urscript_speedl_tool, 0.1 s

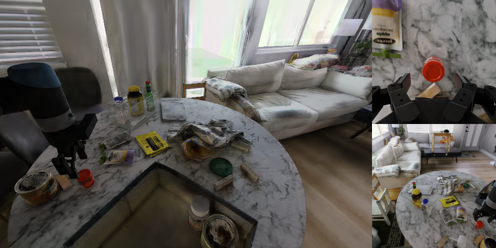R -325 401 352, 0 100 0, 18 0 -98, 71. Camera 494, 1 56 83, 100 -2 0

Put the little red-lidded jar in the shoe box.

speedl(in_tool([0.002, 0.004, 0.011, 0.00, 0.00, 0.00]), a=5)
rq_move(43)
